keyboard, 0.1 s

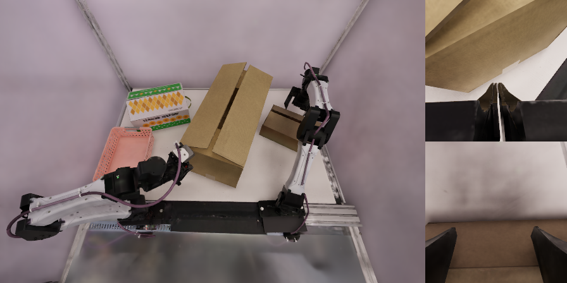R 448 757 631, 19 94 30, 86 -1 -51, 87. L -85 623 255, 69 44 58, 64 1 -76, 0. Camera 838, 0 87 50, 100 1 0

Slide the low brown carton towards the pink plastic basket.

R> a2 f5 s5
